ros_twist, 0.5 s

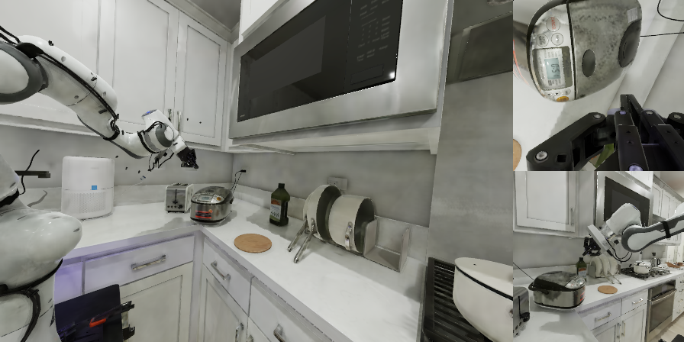R 515 275 351, 72 30 -63, 49 43 76, 0. Camera 136 -618 381, 69 72 -3, 72 -69 7

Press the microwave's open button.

twist: {linear: {x: 0.008, y: -0.116, z: 0.038}, angular: {x: 0.03, y: -0.05, z: -0.16}}
gripper: {position: 0.000}
